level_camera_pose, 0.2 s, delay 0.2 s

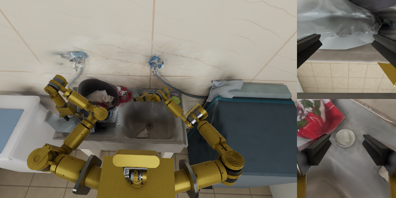R -81 1150 770, -41 74 53, 79 -1 62, 63. L -510 1059 489, -1 100 0, 100 1 -1, 91. Camera 1387, 2 84 54, 100 -2 0
R480788443459574553579499562063 L372765372499600500600501499091

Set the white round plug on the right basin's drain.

R478790443458574553579500562023
